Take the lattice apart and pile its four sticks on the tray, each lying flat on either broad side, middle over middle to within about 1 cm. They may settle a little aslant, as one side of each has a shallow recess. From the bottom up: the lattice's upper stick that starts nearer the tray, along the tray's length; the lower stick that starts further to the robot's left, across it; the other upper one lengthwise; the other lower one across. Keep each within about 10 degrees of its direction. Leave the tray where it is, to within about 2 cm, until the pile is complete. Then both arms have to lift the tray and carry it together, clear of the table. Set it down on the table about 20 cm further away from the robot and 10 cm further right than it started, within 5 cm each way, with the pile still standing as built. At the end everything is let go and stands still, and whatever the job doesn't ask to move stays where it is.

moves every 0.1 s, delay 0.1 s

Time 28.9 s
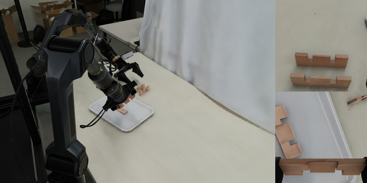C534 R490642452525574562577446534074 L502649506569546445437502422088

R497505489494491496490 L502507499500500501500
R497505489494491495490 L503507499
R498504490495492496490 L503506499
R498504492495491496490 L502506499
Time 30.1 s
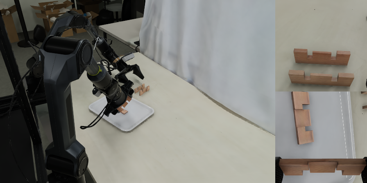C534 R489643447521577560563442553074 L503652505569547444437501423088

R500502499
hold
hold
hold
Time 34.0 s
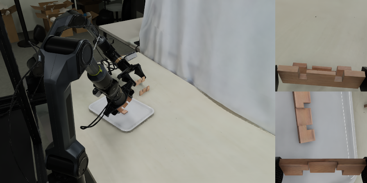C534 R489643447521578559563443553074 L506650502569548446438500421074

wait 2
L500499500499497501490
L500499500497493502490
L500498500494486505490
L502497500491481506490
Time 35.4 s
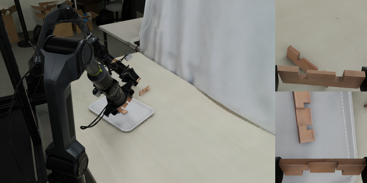C534 R489643447521578559563443553074 L503648497579555473486474405074

L492496487487478508490
L491497485487478508490
L490498484486478508490
L490498483486478509490
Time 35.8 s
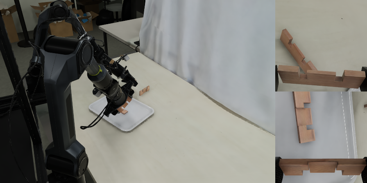C534 R489643447521578559563443553074 L501646492578560485512462408074

L489499482485479509490
L489499482485479509490
L489500481484480509490
L488501481483480509490
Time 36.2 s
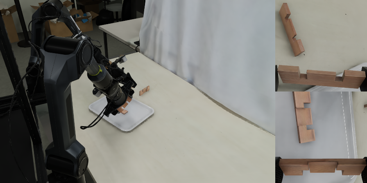C534 R489643447521578559563443553074 L497646485574567493538450422074

L488502481483481509490
L488502482483481509490
L489503482482482509490
L490503482482482508490
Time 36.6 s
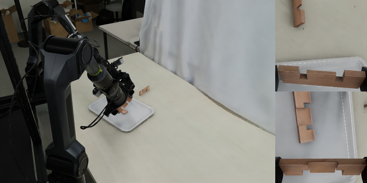C534 R489643447521578559563443553074 L493646479568573495556444439074

L492502483482482508490
L494501483482482508490
L495500484482482508490
L496500484482482508490
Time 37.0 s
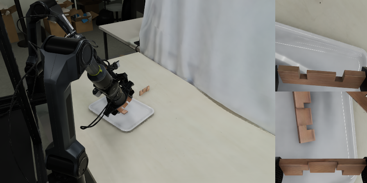C534 R489643447521578559563443553074 L488648474561579494572441463074

L497501485482483508490
L498502485482483508490
L498502486482483508490
L498503486482483509490
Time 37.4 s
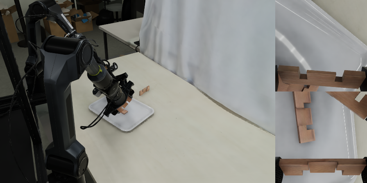C534 R489643447521578559563443553074 L486649469555583490582444489074

L498505487482483509490
L498506487482484509490
L498508489483484510490
L498509490483484510490
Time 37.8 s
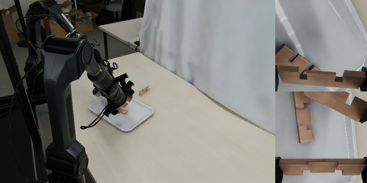C534 R489643447521578559563443553074 L484650465549586484587453516074

L499510492483483510490
L500510493483483511490
L501510494483482511490
L501510494483482510490
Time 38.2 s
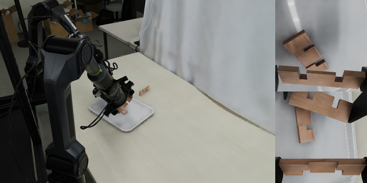C534 R489643447521578559563443553074 L483652463543587477586467538074

L501510495482482511490
L501510495483483510490
L502507497488488507490
L503507497489488507490
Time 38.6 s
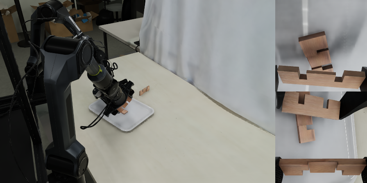C534 R489643447521578559563443553074 L482655462539587470580484558074

L503508498488487507490
L503508498489489507490
L503507498490490506490
L504506498491491505490
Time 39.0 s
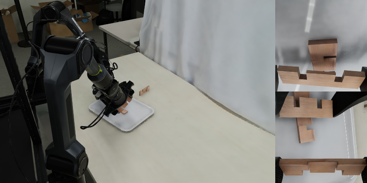C534 R489643447521578559563443553074 L482657461536587466573496568074

L504504499493493503490
L504503499495496502490
L504502499497498501490
L503502499
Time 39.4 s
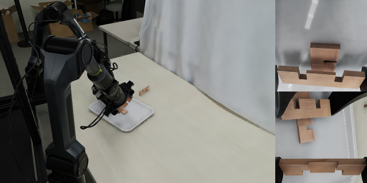C534 R489643447521578559563443553074 L482658461536586464568503574074

L503501499
L503501499
L503501499
L502501500
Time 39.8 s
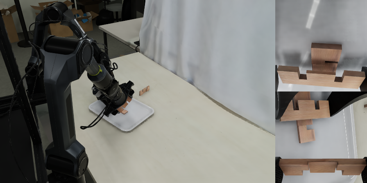C534 R489643447521578559563443553074 L482659461536586463567504574074

hold
hold
hold
hold
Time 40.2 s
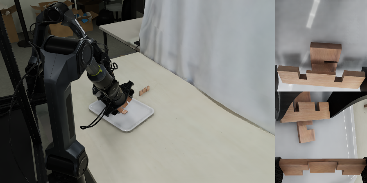C534 R489643447521578559563443553074 L483659461536585462567504574074

L501501499
L502502498499500499490
L502502498
L501502499
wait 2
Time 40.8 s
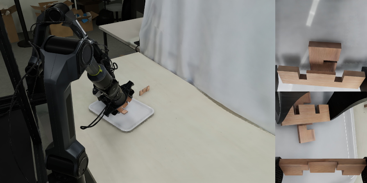C534 R489643447521578559563443553074 L483659460537585462567504574074

hold
hold
L499501501500500501516
L499501501500500501516
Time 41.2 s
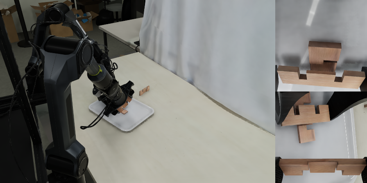C534 R489643447521578559563443553074 L484659460537585462567504574074

L499501500500500500514
hold
hold
hold
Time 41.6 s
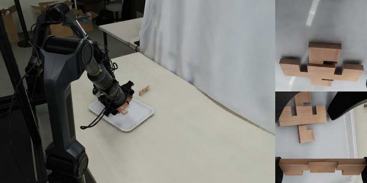C534 R489643447521578559563443553074 L484660460537585461567504574088

hold
L499497500
L499493500
L499487501
L500481500
L501483500503504498500
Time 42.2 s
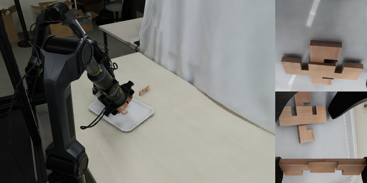C534 R489643447521578559563443553074 L483658460536585462567505574088

L502486500505506496500
L504488501510511493500
L504488500513514490500
L506488502516516488500
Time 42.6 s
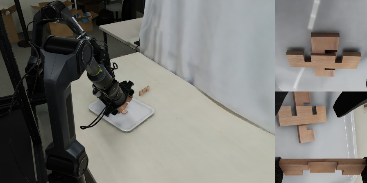C534 R489643447521578559563443553074 L482655460535586463573500569088

L508488504518517487500
L507489506519518487500
L507489506519518487500
L507489507519518487500
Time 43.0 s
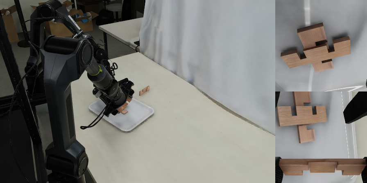C534 R489643447521578559563443553074 L483653461538588471583481552088

L507490507518518487500
L507491508518518487500
L508491509519518487500
L509490510519518486500
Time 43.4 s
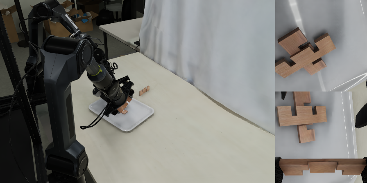C534 R489643447521578559563443553074 L484651463543588479588464530088

L509489510519518486500
R500500500499499500490 L510489510518518486500
R500500500499498499490 L511489510518518487500
R500500500498495497490 L512489511519518487500
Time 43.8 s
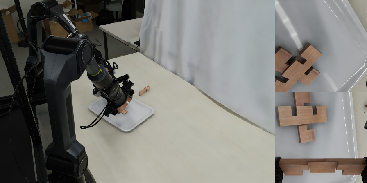C534 R488644447521578559563443553074 L486650466550586486587451506088

R501500501498493495490 L512489512519518487500
R500500502496490494490 L513489513519518486500
R500499503496489493490 L514489515519518486500
R500499505495486491490 L515489516519518486500
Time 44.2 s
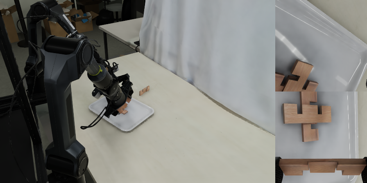C534 R488644447520579558557443559074 L488649469556582491580443479088

R500499506495485490490 L516489517519519487500
R499499507493483488490 L516491517518519487500
R498500508493481487490 L516492517518519487500
R497501509492480486490 L515494517517519488500
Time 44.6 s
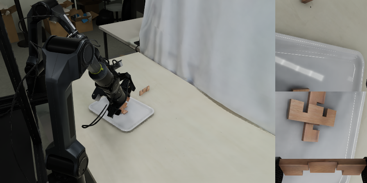C534 R488644448518581556539442571074 L492647475564577494566442453088

R495501510492480486490 L516495517517519488500
R495502511492481486490 L516495517517520488500
R495502512492481486490 L516495516517521488500
R495503512492481486490 L516495516516522488500
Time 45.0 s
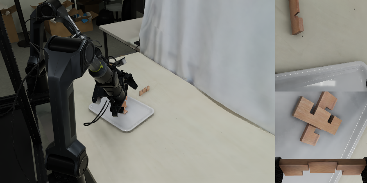C534 R487646450518583553512445583074 L496647482570571494549446431088

R495503512492481486490 L516496515515522488500
R495504511492481485490 L517496515515522488500
R495505511492481484490 L519494514514523487500
R496506511492481484490 L520492513513523486500
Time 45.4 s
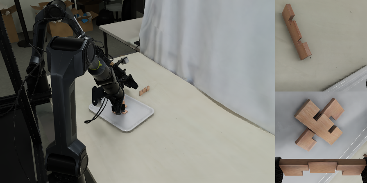C534 R485648453520585549487453587074 L500649489574566489528455415088

R496507511492482484490 L519492512512524486500
R497507511492482484490 L517494510512524486500
R497508510492483484490 L516495509511524487500
R498509509492483484490 L514495507511525487500
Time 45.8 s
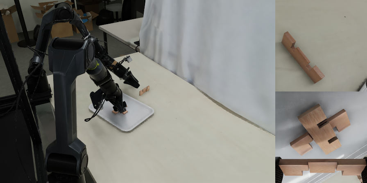C534 R484651456525585546461465585074 L504650495578560480502466406088

R498509508491483483490 L513495506510525487500
R499509507492484484490 L510496504510525487500
R499509506493486486490 L508496502509524488500
R500505504495491490490 L506495499506518491500
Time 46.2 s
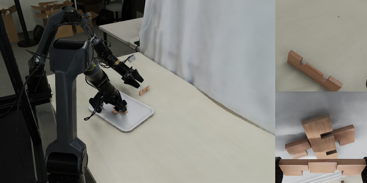C534 R483655458530585543441481578074 L507651499577554467475478406088

R500504504496492491490 L505495498506518491500
R501504504496492491490 L505496498506520490500
R501503503497494493490 L504496497505517491500
R501503503497495494490 L502497497505518491500
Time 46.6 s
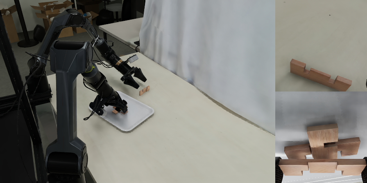C534 R483657459534584542432491572074 L509652500574551456456487411088

R501503503497495494490 L502497497507520491500
R500502503497495494490 L502496496506520491500
R500502502498495494490 L500496495505518493500
R501500502499497496490 L499496494503512495500
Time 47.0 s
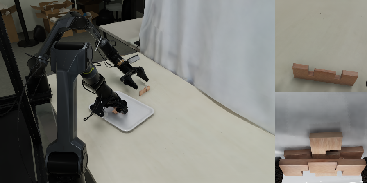C534 R483659459536584541428497569074 L509653501569550447440497420088

R501499502499498497490 L499495495501507497500
L500494495499504497500
R501498501 L501493496499503498500
R500498502 L501493496499503498500
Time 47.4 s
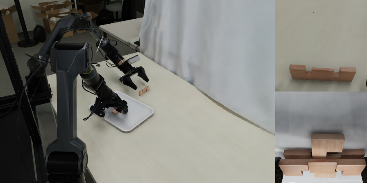C534 R483659459537584541426499567074 L509654501566550444436500424088

R500498502 L501493496499502498500
L501494497
L500496498
L500497499
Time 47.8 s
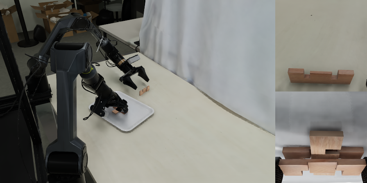C534 R484659459537583541426500567074 L509653500566549443434501425088

L501498500
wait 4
R500500501 L505505496
R500501502 L509512492
R501501502 L510517491
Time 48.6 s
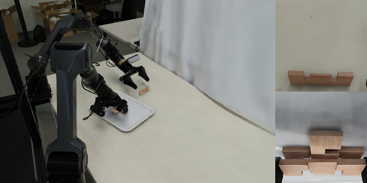C534 R484659460537583541426500567074 L510652500566548442434501425088

L509521492
R500501501 L505520496
L503518500
L502514501
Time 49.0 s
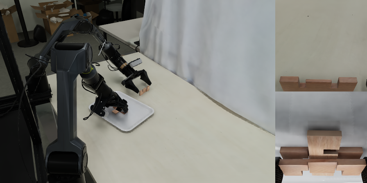C534 R484659460537583541426500567074 L512656497566547441433501426088

L501510501
L501508501500499501494
L501507501500499501494
L501507501
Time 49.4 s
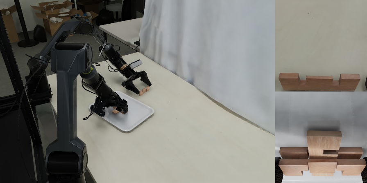C534 R484659460537583541426500567074 L512658497566547441433501426085

L500506501
L500505500
L500503500
R500500499501500500515 L500502500501500500460
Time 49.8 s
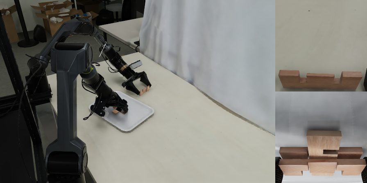C534 R484659460537583541426500567074 L512659497566547442434501425083

R500500500501500500515 L500502500500500500460
R500500499501500500513 L500501500500500500460
R500501499 L500501500500500501460
L500501499500500501460
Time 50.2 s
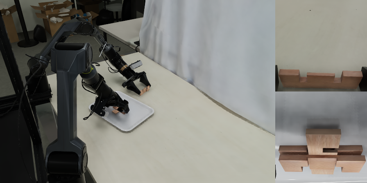C534 R484659460538583541426500568088 L512659497567547442434501425074

R499501499
hold
R499497499 L499497500
R499493500 L499494500
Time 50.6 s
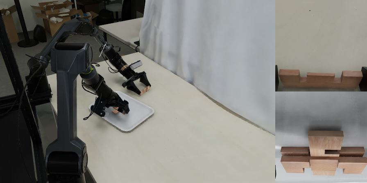C534 R484659460538583541426500568088 L512659497567547442434501425074

R499487500 L499487500
R499480501 L499480500
R500475501 L499471499
R502473501 L498467499
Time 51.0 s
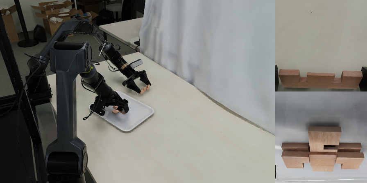C534 R483657460537583541426500567088 L513656498566548443434501425074

R502479502 L497476498
R502485503 L496486498
R502490503 L496494498
R502491503 L496497498
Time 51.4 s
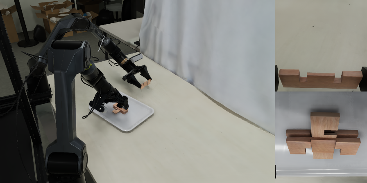C534 R483653459537584541426500567088 L513650498567548443434501425074

R502491503 L497497498
R501493503 L497496498
R501495502 L498496498
R501498501 L499497499
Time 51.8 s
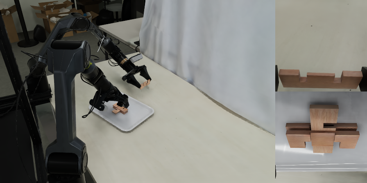C534 R484651460537583541426500567088 L513650497566548443434501425074

hold
hold
hold
R500499500501503503500
R500498499502506505500
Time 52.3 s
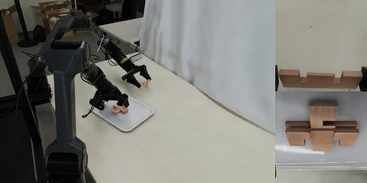C534 R484651460537583541426500567088 L512649497566548443434501425074

R500497499504512509500 L499499499499498500490
R502496498505517512500 L500499500497496501490
R504496497506520514500 L500498500495492503490
R506496497506521515500 L502498501494488504490
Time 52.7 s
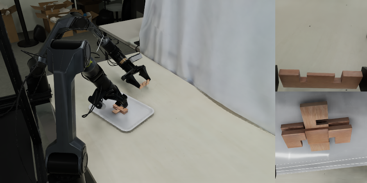C534 R483650460534585540437489577088 L512649497567547443436498423074

R506497496506522515500 L502498500492483506490
R507497496506522515500 L501498500491480508490
R507497495505522515500 L500498500490478509490
R507497494505522515500 L499498500490477509490
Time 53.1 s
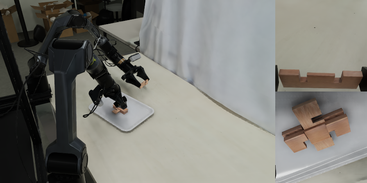C534 R484649459530587538455478587088 L511648496572547450449487415074

R508497494505522515492 L498498498490477510490
R508498494506522515492 L497498497490477510490
R509498494506522515490 L495499495489477510490
R509499494505523515494 L494499494489477510490
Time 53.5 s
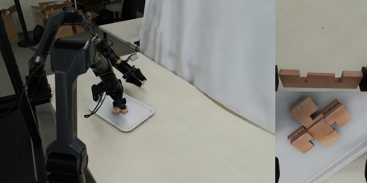C534 R486648457525590536480468593079 L510646494578551462473473408074

R509499492505523515491 L492499493489477510490
R509500492504523515493 L491499493489478510490
R510499492505523515490 L489499491488478510490
R510500492504522515493 L488500490488478511490
